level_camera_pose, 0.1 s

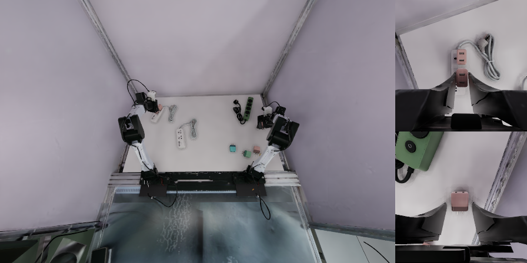R 473 930 587, -11 82 56, 98 -1 21, 62. L -370 862 728, 25 66 71, 95 0 -33, 26. Camera 958, -3 86 50, 100 4 0
R618733397489582556598499521062 L407716432525566571595500467026

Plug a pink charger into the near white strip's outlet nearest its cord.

R618732397489582556598499521060 L407716432525566571595500467011
